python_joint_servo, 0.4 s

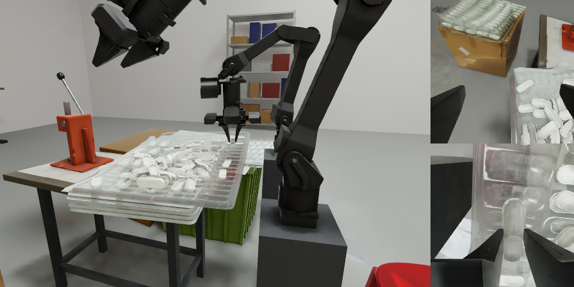R joints 14 76 42 -59 4 -83, 180 -181 133, -3 -8 -100, 99 11 -4, 16. L joints 1 71 75 -45 0 -1, 356 214 368, 75 1 -66, 3 -100 2, 86. Camera 67 661 339, 20 -95 -25, -98 -20 0
right.servo_j([0.236, 1.320, 0.738, -1.033, 0.076, -1.444])
right.gripper.move(0.016)
left.servo_j([0.011, 1.242, 1.303, -0.780, 0.004, -0.020])
left.gripper.move(0.086)

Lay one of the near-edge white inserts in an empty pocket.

right.servo_j([0.047, 1.397, 0.812, -1.005, 0.088, -1.061])
right.gripper.move(0.013)
